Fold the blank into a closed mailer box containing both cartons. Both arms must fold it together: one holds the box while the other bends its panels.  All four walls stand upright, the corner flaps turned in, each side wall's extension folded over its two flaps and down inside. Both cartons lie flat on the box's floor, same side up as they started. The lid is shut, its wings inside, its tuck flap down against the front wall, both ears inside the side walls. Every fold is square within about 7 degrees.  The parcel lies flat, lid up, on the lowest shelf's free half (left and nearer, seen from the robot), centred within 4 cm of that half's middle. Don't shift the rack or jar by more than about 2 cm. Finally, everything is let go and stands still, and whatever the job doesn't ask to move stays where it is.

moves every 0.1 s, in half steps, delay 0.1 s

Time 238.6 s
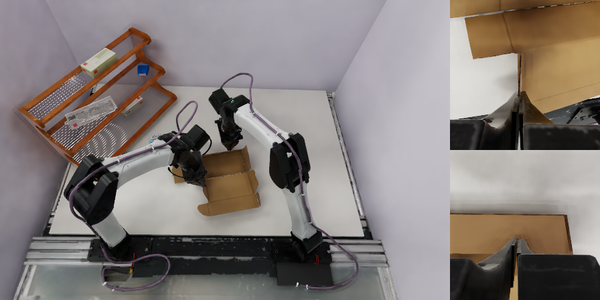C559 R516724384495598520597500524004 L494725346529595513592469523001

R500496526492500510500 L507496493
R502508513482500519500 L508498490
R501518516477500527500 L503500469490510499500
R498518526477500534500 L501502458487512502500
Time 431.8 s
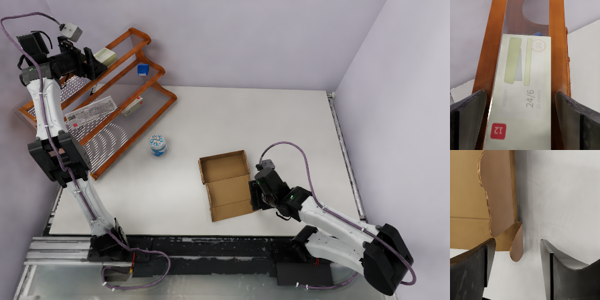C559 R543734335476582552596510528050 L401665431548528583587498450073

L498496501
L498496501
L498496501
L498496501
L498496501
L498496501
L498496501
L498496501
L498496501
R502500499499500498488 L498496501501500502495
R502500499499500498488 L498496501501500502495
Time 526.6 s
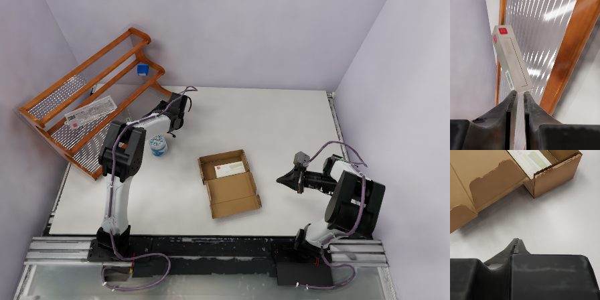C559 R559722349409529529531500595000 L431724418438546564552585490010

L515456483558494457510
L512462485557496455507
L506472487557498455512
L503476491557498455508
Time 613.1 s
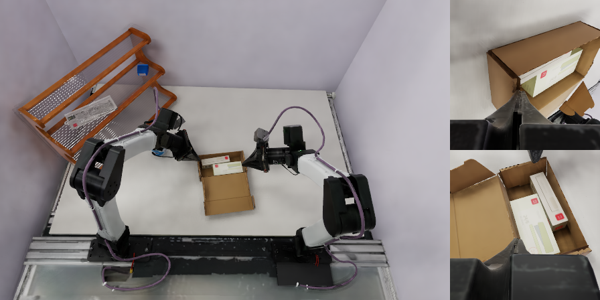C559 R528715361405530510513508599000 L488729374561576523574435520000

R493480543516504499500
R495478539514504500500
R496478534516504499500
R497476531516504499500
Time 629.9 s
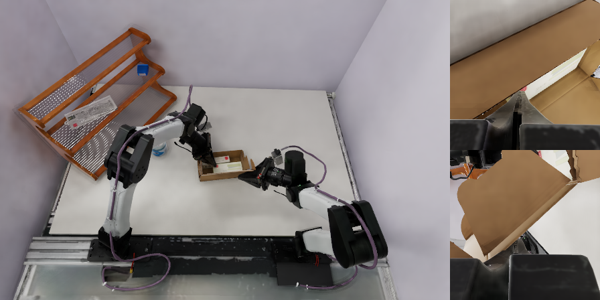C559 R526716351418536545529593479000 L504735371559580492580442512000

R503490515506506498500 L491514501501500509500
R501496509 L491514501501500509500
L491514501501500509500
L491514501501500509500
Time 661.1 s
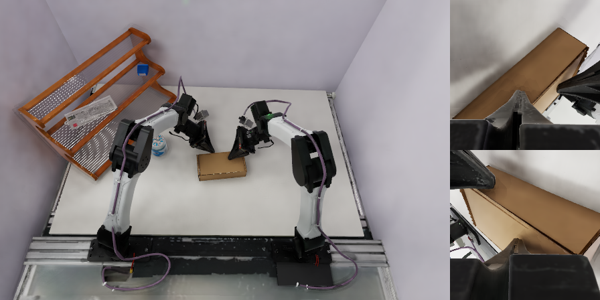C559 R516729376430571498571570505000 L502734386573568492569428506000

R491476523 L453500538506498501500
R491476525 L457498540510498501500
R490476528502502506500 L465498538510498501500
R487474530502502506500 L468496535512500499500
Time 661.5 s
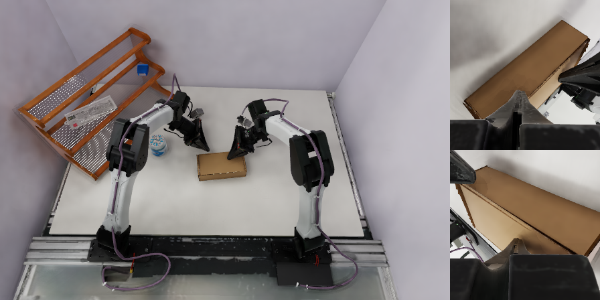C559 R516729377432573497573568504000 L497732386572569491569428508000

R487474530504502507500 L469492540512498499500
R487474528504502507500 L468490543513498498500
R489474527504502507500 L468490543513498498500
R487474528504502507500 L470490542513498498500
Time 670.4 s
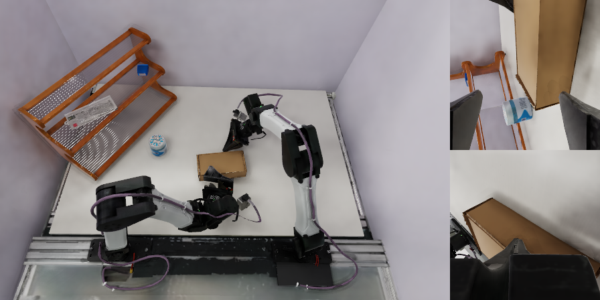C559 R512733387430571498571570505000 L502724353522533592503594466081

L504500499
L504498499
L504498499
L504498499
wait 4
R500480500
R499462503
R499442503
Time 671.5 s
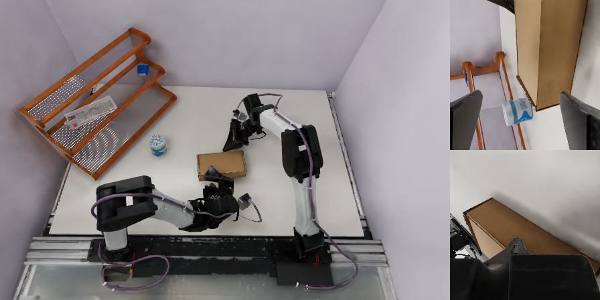C559 R511732387430571498571570505000 L502723353522532592503594466081

R501430502
R503446493512494492500
R504462485523486485500
R504472481537480476500
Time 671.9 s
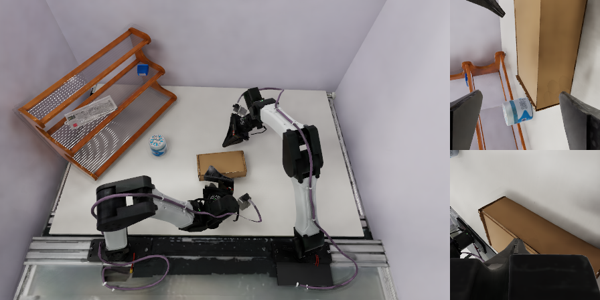C559 R511727389431572499572569506000 L502723353522532592503594466081

R504472481544478473500
R498476475548474471500
R496484476548474468500
R499490484551474469500
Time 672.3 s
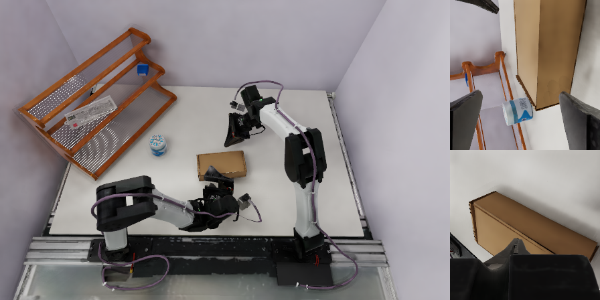C559 R512724387439579506578558524000 L502724353522533592503594466081

R501492490553474467500
R503490493554474469500
R502486499555476471500
R502484499555476471500
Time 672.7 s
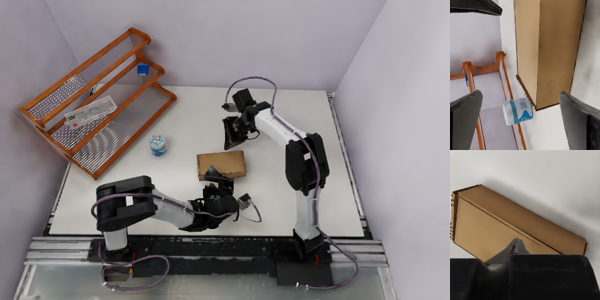C559 R512724384450585515580539545000 L502724353522533592503594466081

R500484500555476471500
R499484503557476470500
R498486504558476471500
R499492506546482479500
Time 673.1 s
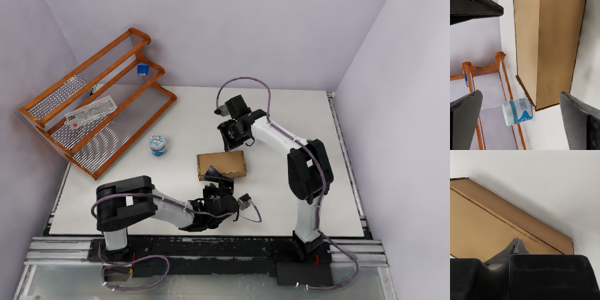C559 R513724382459587528578517561000 L502724353522533592503594466081

R498496508534488487500
R498500511523496495500
R498508508518498498500
R497504502514498500500
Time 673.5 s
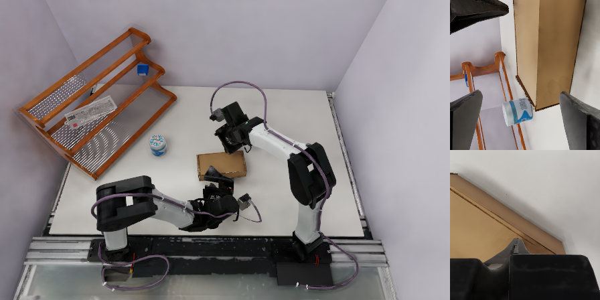C559 R513726382464586535574504567000 L502724353522533592503594466081

R494502502513498501500
R491500501511498502500
R489502502511498502500
R493508500510498501500
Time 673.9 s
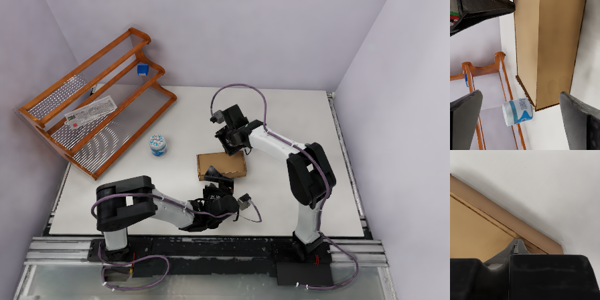C559 R513728382463586537574503567000 L502724353522533592503594466081

R493508497507498500500
R495514496507498500500
R496518493
R496520493
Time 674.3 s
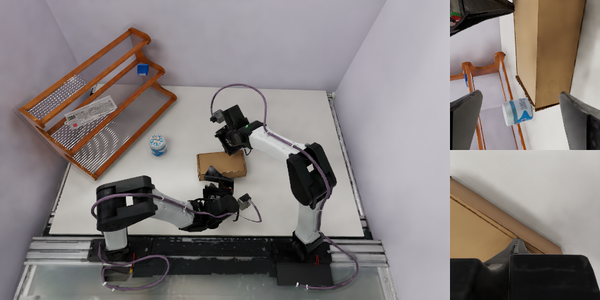C559 R513728383463584539574502567000 L502724353522533592503594466081

R496518491
R496518491
R498520489
R499520488
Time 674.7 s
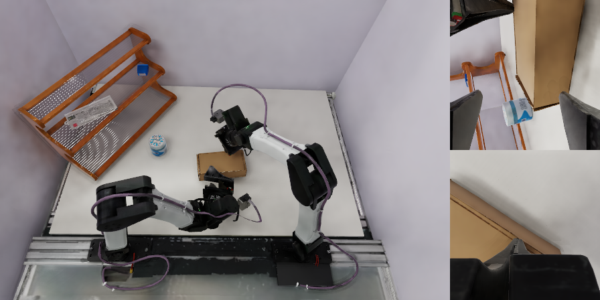C559 R513728384462583540574501567000 L502724353522533592503594466081

R499520488
R498518487
R500518486497500495500
R500518486495500496500
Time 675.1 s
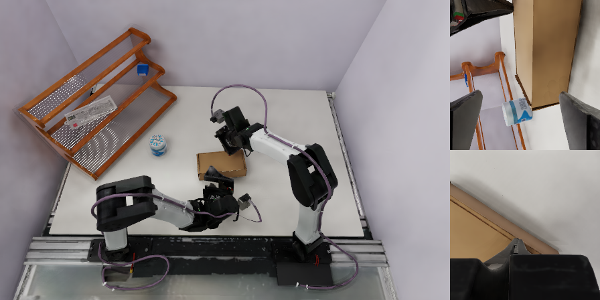C559 R513728384462582542574500567000 L502724353522533592503594466081

R500518486495500496500
R500518486495500496500
R500518486495500496500
R500518486493498497500
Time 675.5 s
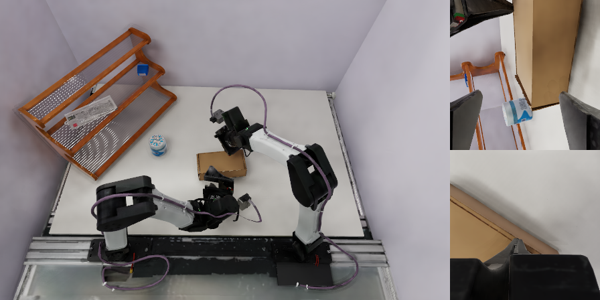C559 R513728384463582543574499567000 L502724353522533592503594466081

R500518486493498497500
R500518486493498497500
R499518488493498497500
R500518493493498497500
R498520497493498497500
R498520501493498497500
R496520505493498497500
R497520509493498497500
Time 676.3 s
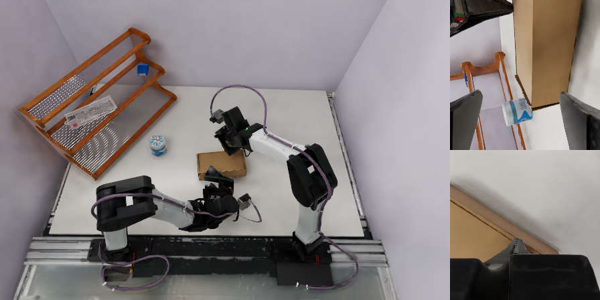C559 R513728384463582543574499567000 L502724353522533592503594466081

R498522511493500497500
R499522510492500498500
R502522506492500498500
R501522502492500498500
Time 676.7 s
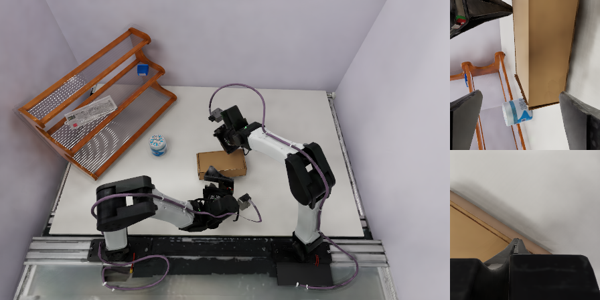C559 R511728386462582543574498567000 L502724353522533592503594466081

R502522496492500498500
R502522496492500498500
R502522496492500498500
R502522496492500498500
R502522496492500498500
R502522496492500498500
R501522494492500498500
R501522494492500498500
R503522493492498498500
R503522493492500498500
R503522493492500498500
R503522493492500498500
R503522493492500498500
R503522493492500498500 L503514508
R503522493492500498500 L504526514
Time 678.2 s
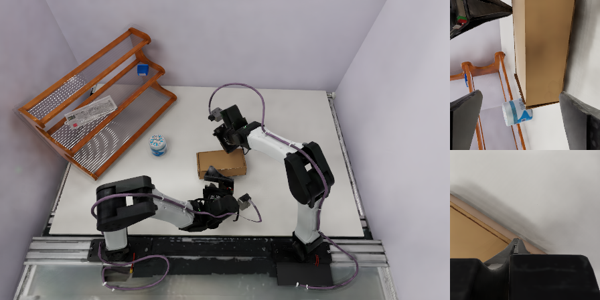C559 R511728387462582543574498567000 L502724353522533592503594466081

R503522493492500498500 L506532516
R503522493492500498500 L503536519
R503522493492500498500 L502532521
R503522493492500498500 L502526518
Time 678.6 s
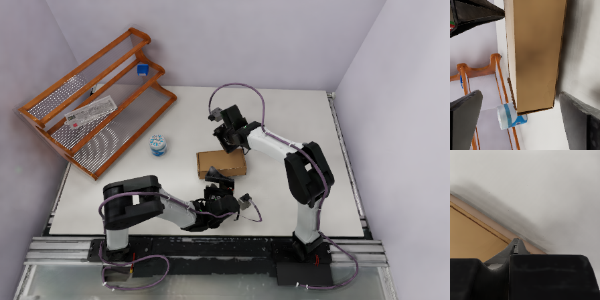C559 R511728387462582543574498567000 L503727355522533592504594465081

R503522493492500498500 L500522514
R503522493492500498500 L500520514
R503522493492500498500 L501520516
R503522493492500498500 L498518516
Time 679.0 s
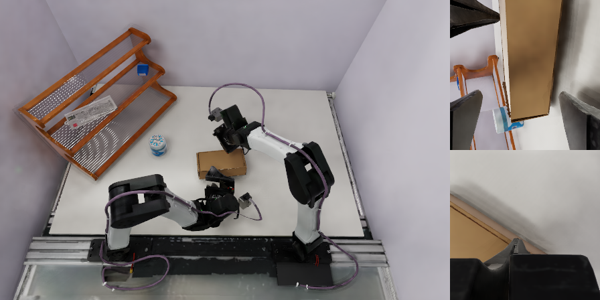C559 R511728387462582543574498567000 L504729356523532592506594466081

R503522493492500498500 L498518516
R503522493492500498500 L501516516
R503522493492500498500 L502514513
R503522493492500498500 L499512510
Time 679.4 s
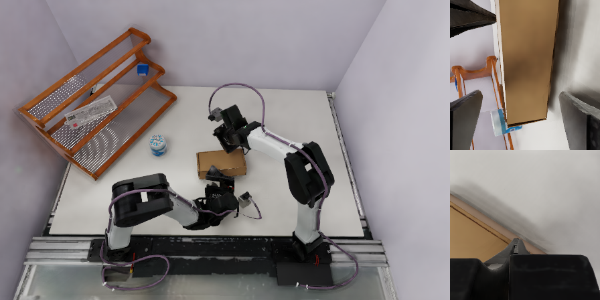C559 R511728387462582543574498567000 L504731357523533592505594465081

R503522493492500498500 L500508507
R503522493492500498500 L500506507
R503522493492500498500 L500506507
R503522493492500498500 L500506507
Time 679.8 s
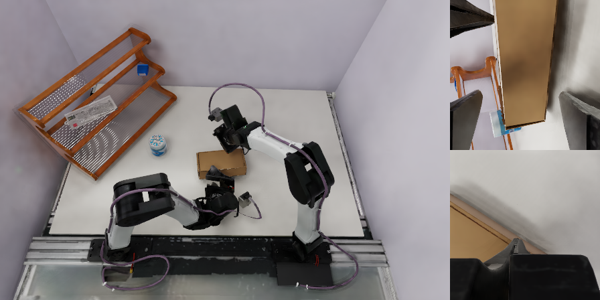C559 R511728387462582543574498567000 L504731358523533592505594465081

R503522493492500498500 L499506506
R503522493492500498500 L498506504
R503522493492500498500
R503522493492500498500
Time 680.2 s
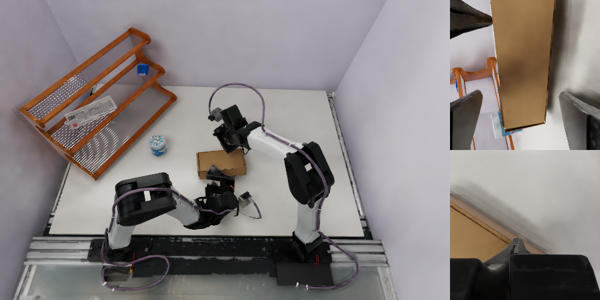C559 R511728387462582543574498567000 L504732358522533592503594466081

R503522493492500498500
R503522493492500498500
R503522493492500498500
R503522493491500497500 L501502512
R503522493492500498500 L504502521
R503522493492500498500 L507500532
R504522492491500497500 L510500534
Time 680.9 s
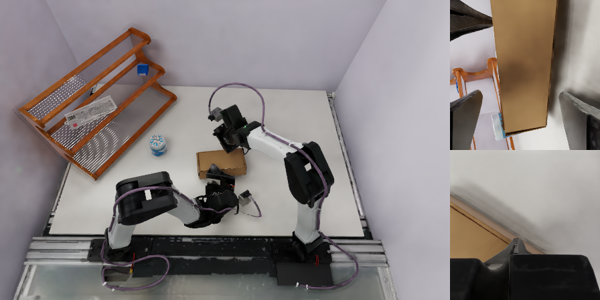C559 R511728387462582544574498567000 L504732361522532592504594466081

R503522491491500497500 L509500521
R502522492492500498500 L509500518
R504522492491500497500 L510502515
R504522492491500497500 L510500519
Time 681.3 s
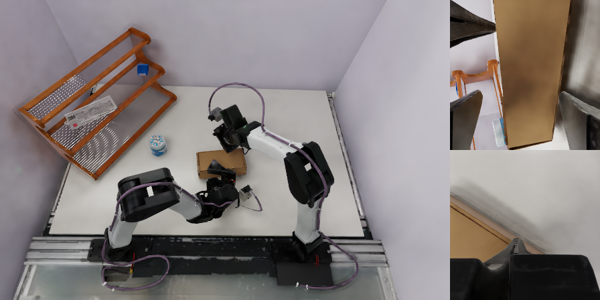C559 R511729387462582544574498567000 L505732365522533592504594466081

R504522492491500497500 L507500514
R504522492491500497500 L506500513
R506522491491500497500 L508500512
R504522492491500497500 L508500516
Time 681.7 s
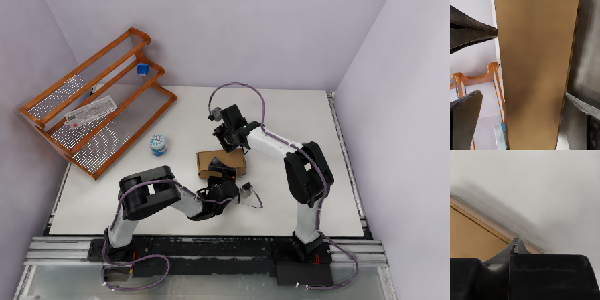C559 R511729387462582544574498567000 L506732367522533592503594466081

R503520491491500497500 L508500516
R505520489491500497500 L507500510
R506520491491500497500 L506500506
R506522491491500497500 L504500502
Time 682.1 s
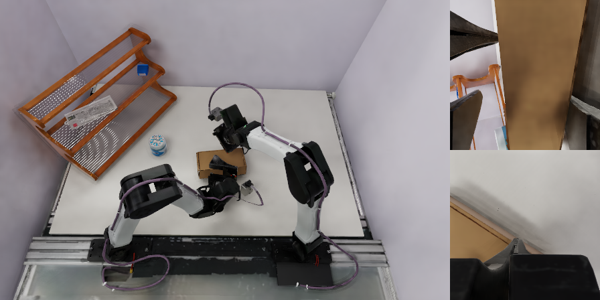C559 R511729387462582544574498567000 L506732369522533592503594466081

R505520489491500497500 L504500502
R504520488491500497500
R506520487491500497500
R507520488491500497500
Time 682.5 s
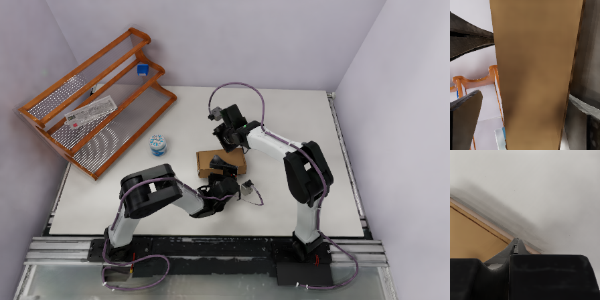C559 R511729388462582544574498567000 L507732369522533592503594466081

R507520488491500497500
R507520488491500497500
R506520487491500497500
R506520487491500497500
R506520487491500497500
R506520487491500497500
R508498490491500497500
R513476494491500497500
R514454496491500497500
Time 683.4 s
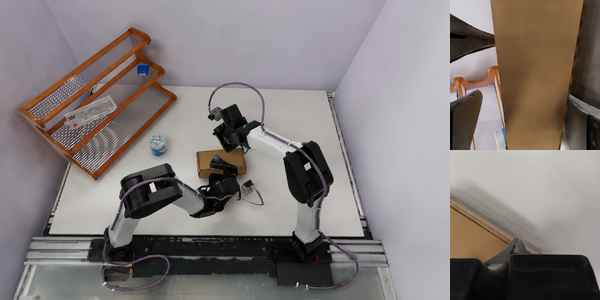C559 R511729388463582543574498567000 L507732370522533592503594466081

R514432500494500499500
R533412502498500501519 L499500498500500500487
R550398507502500503519 L499498498500500500488
R565388505505500504518 L499496498500500500490
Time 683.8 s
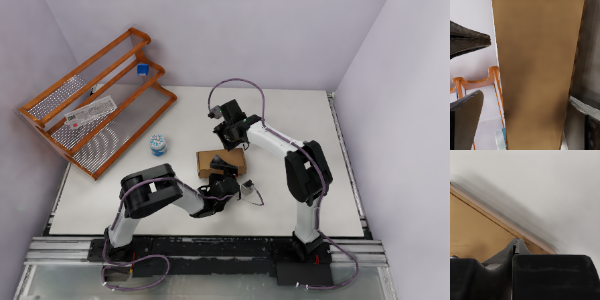C559 R513726386465586537573501568010 L507732370523533592503594465075

R551392505509500506500 L499496498
R547380502514498507520 L499494498500500500487
R549380498516496509520 L499492498500500500487
R560382496513498508514 L499490498500500500490
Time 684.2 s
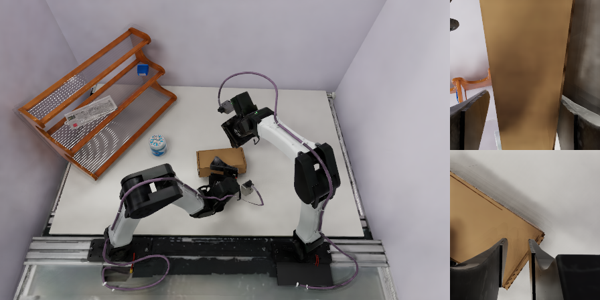C559 R522718386466587535574502567031 L507732369523533592503594465062

R574382496513498508515 L500488500499500498485
R579386493514498507514 L500486500501500497486
R572398486513496506510 L500484500501500497490
R573408480513496506515 L496488498499500498480
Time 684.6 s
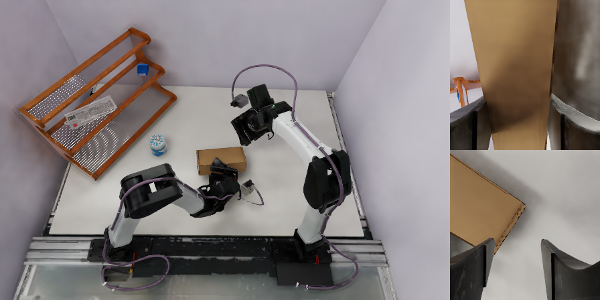C559 R533709385466587536575502566052 L507732370522533592502594466050

R577416475511496505514 L499486498499500498481
R573424476511496505510 L497486499499500498481
R578428472511496505514 L499486498
R577430468511494505514 L499486498
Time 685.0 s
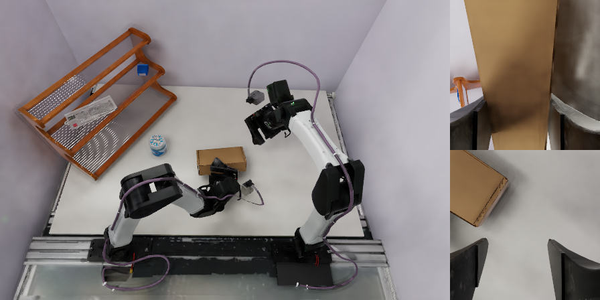C559 R544702383465586537575502566068 L507732370522533592502594466050

R572436467511494505510 L499486498
R549446472509494503500 L498468494
R522458478509494503500 L498452489
R502466484507494503500 L499440488
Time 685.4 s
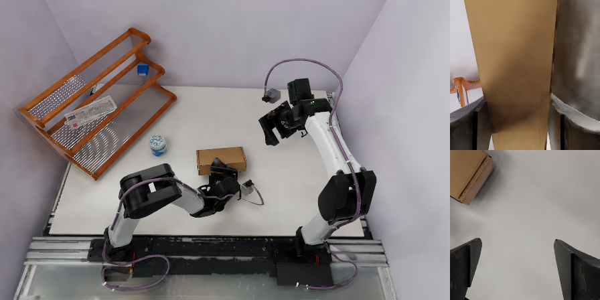C559 R555698380465586538575502566080 L507731369522534591501594465050

R498468489508494504500 L502436489
R499468491509496503500 L507438488504498492490
R498466494509498503500 L509450492504498492490
R501468494509498503500 L507452493506498491490
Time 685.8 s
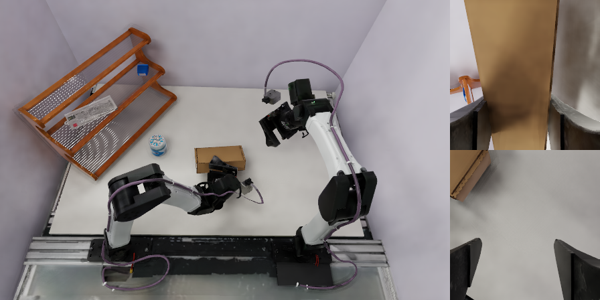C559 R555697379464586537574502567080 L505726369521537591499593463050

R499474496508500502500 L507452493505498489490
R500482500 L509448492507498488490
R502492503 L510444493508498487490
R501500504 L512442492508498487490
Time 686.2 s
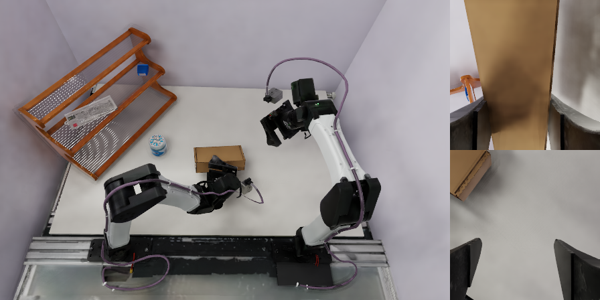C559 R555693378463584540573501568080 L505725368521538590497592462050

R501500504 L512444492508498487490
R501500504 L510450493508496487490
R501500504 L509454496508496487490
R501500504 L508460497508496487490
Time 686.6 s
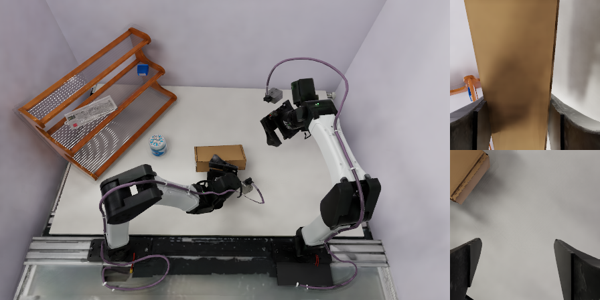C559 R555693378463584540573501568080 L505722367522538590497592462050

R501500504 L506460498508496487490
R502502503 L506460498508496487490
R502504503 L508460497508496487490
R501504502 L506462498507496488490
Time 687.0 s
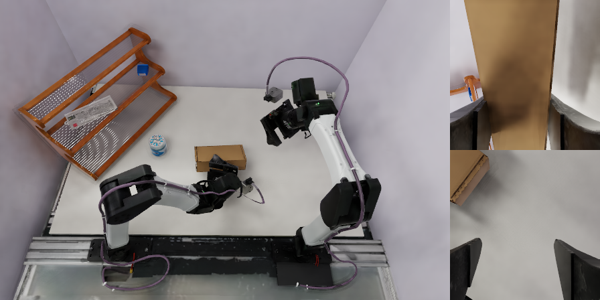C559 R555693378462584540573500568080 L506722367522537590498593462050

R501504502 L506472501506496491490
R501504502 L501484502504496495490
R501504502 L497498502
R501504502
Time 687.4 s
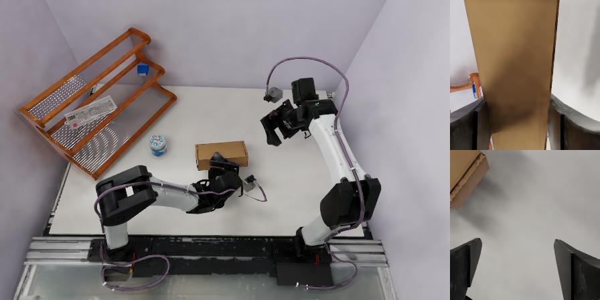C559 R555693378462584540573500568080 L506717367522534591502594465050

L500504500
L500504500
L503504501
L502504499
L500504500
L500504500
L500506500
L500506500
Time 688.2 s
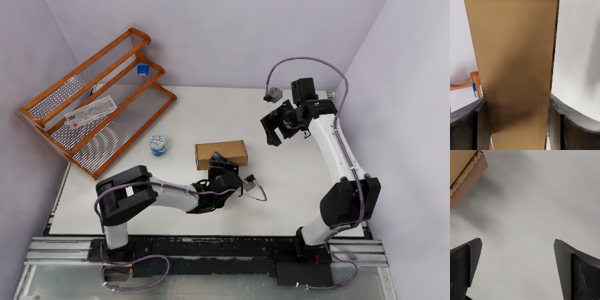C559 R555693378463584540573500568080 L506717367522533592503594465050

L473490499500494500490
L446476498500486500490
L420464495499480503490
L426468494499482503490
L416474496499480506490
L405484498497476509490
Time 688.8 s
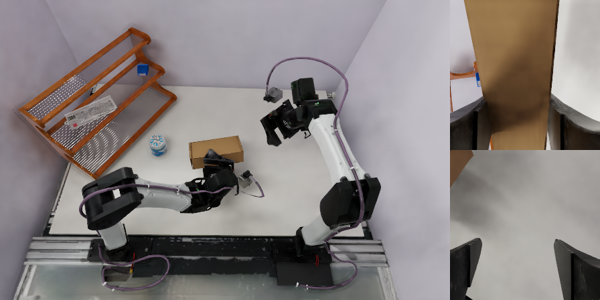C559 R555693378463584540573500568080 L501709366519530593510594468050

L389488495494474513490
L408490496494478513490
L406492493496476512490
L402500490494474513490
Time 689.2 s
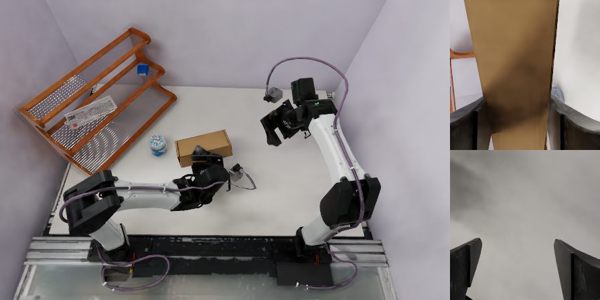C559 R555693378463584540573500568080 L491704366510530595514594469050

L387504489494472516490
L374504487496466515490
L370506485497464514490
L372512481496462515490
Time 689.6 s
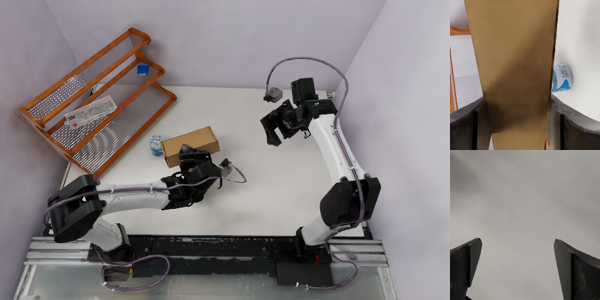C559 R555693379463584540573500568080 L478701365499530595517594470050

L402518483494472516490
L402520483494470516490
L397520482494470516490
L379522480494464516490
